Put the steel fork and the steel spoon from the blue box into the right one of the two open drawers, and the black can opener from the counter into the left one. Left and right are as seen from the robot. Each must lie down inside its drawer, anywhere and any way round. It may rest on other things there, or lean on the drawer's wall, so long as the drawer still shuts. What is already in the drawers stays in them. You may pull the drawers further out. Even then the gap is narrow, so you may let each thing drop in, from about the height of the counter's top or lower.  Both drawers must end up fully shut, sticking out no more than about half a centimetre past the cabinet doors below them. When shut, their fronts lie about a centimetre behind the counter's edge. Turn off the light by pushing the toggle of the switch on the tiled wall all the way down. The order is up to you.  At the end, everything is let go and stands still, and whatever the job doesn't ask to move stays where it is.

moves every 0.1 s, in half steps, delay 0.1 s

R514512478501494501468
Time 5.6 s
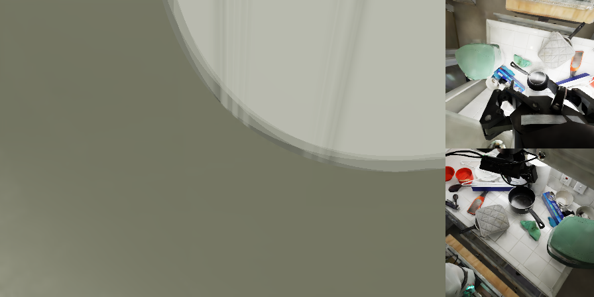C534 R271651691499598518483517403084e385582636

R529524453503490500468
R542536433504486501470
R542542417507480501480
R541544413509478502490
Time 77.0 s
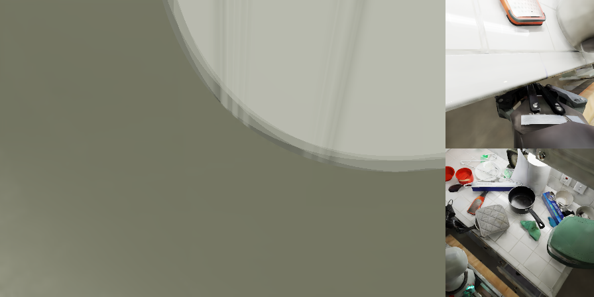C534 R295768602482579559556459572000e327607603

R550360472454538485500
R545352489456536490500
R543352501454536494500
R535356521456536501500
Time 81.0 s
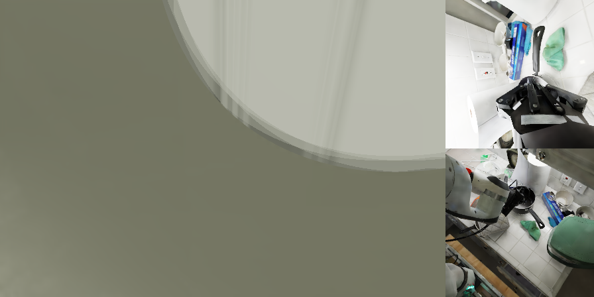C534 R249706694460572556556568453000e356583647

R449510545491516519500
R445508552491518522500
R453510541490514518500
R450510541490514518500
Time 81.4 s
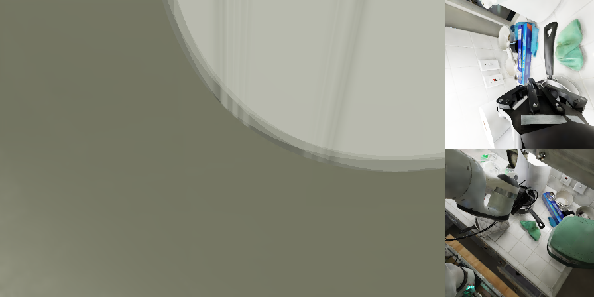C534 R243705705458569559544573448000e351584652

R447510544488516519500
R440506551488518522500
R450508538490514518500
R445510540488512519500
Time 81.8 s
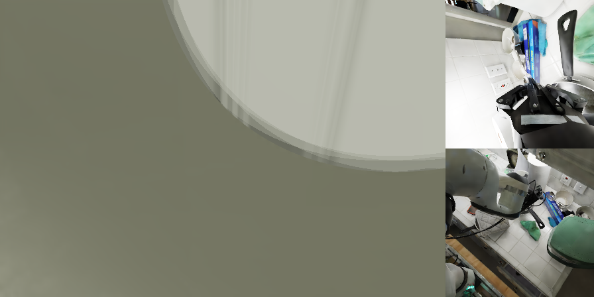C534 R236704716457566562532575442000e346587657

R444510541488514519500
R437506549486514522500
R445508537487512518500
R444508538485510519500
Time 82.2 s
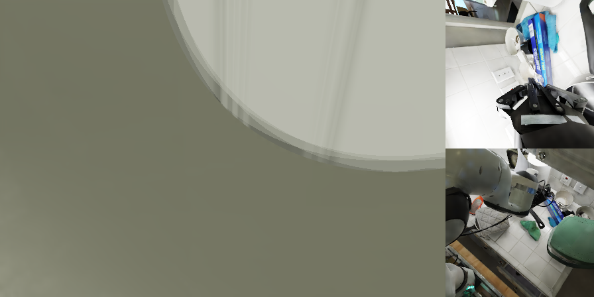C534 R229703727456562565518576438000e340591663

R440510540487512521500
R434506546484512523500
R442510531485508519500
R439510534484508521500
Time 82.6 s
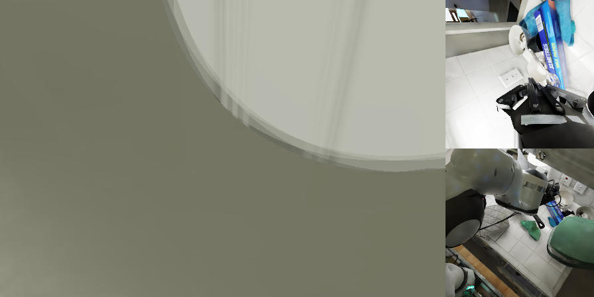C534 R223701737455560567506576436000e337594667

R437510537483508522500
R433506542481510524500
R439508531483506519500
R440510524483504519500
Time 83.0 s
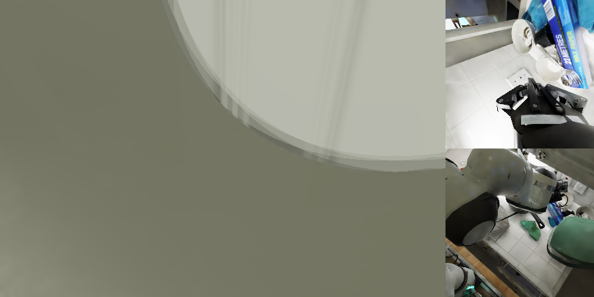C534 R217700747455557569494575434000e332598672

R446512516482504516500
R448512510484502515500
R453512504484502515500
R460514496484502512500
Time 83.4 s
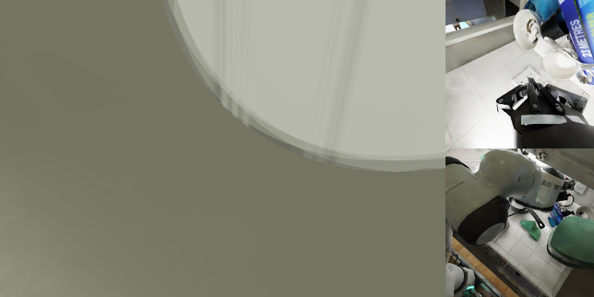C534 R211699755454555570484572433000e329603677

R464514492485500511500
R468514487483498509500
R471512485485498508500
R474512484485498508500
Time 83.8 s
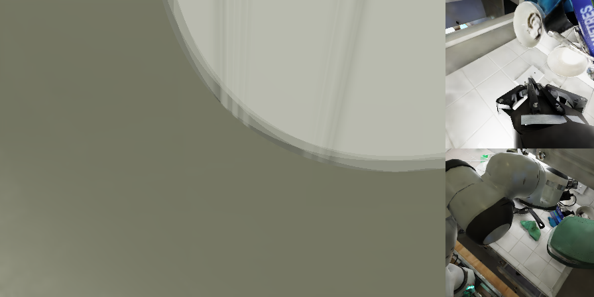C534 R208699758453554570481571432000e327605679

R474512484485500508500
R475514480485498508500
R479514476485498505500
R483516471485496505500
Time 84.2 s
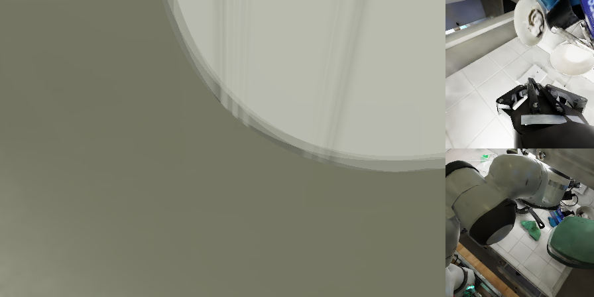C534 R207698761453553570478570432000e327607680

R484516470486496504500
R486514468486496504500
R486514468486496504500
R487512472490496502500
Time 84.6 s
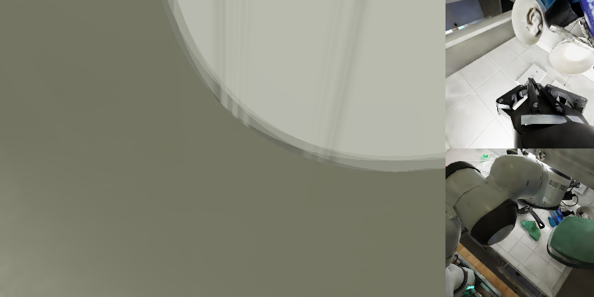C534 R206699760452554569477568430000e326607680

R492508479494496500500
R497504489
R500502497
hold
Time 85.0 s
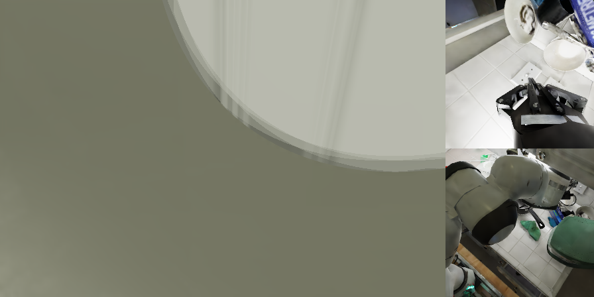C534 R205700757451556566478565428000e326608681

hold
hold
hold
hold
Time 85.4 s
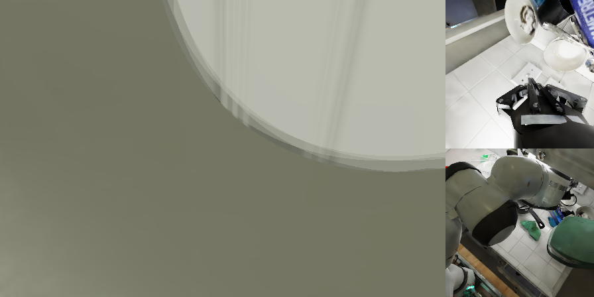C534 R205700757451557566478565428000e326608681

hold
hold
hold
R491500516
R480502531
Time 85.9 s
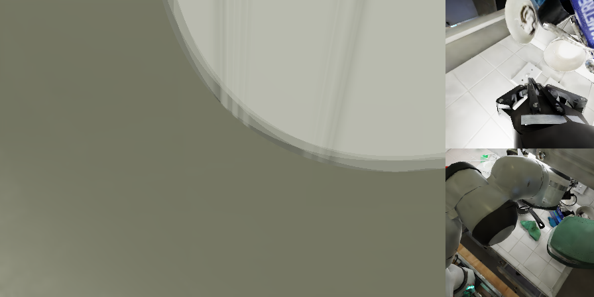C534 R205700757451557566479566428000e326608681

R471502547
R462504557
R459508557
R459508555
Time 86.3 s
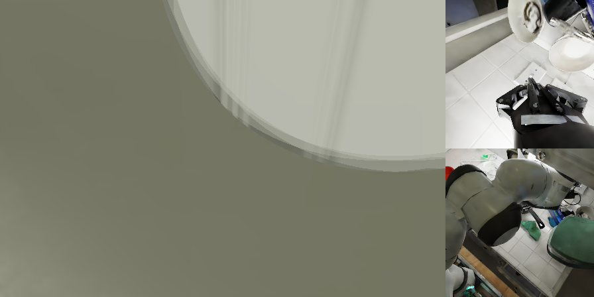C534 R202700762452557566478566428000e325611683

R468508538
R476516521
R483524509
R489528503
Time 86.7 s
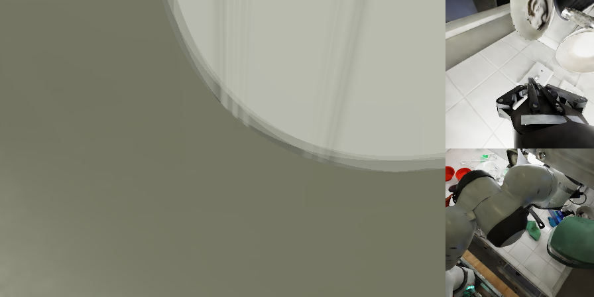C534 R199702768451557566478566428000e322616687

R490524502
R490520502
R490516502
R492512500
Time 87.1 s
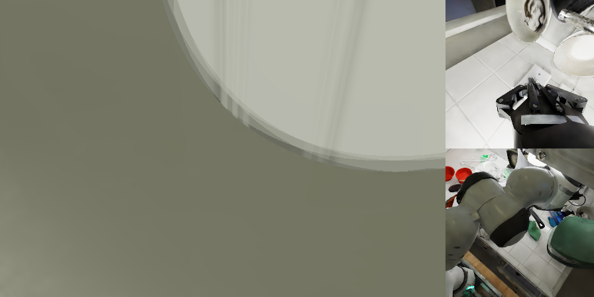C534 R199706768452558566479565427000e321618688

R492514500
R493520499
R493518499
R493514499
